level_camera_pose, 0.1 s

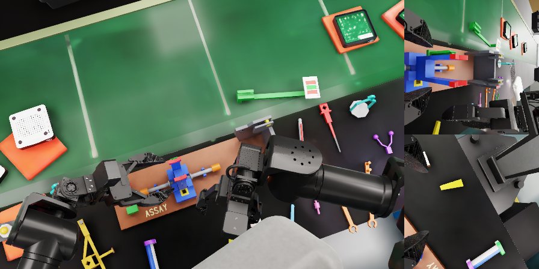R 52 1067 106, -15 94 -32, -97 -9 22, 92. L -83 1027 207, 82 50 27, 32 -2 -95, 68. Camera 1142, 0 96 29, 100 0 0
R513767276485594468403491522092 L479757302582550527532498405068

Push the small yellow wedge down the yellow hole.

R516771272496596471400497504092
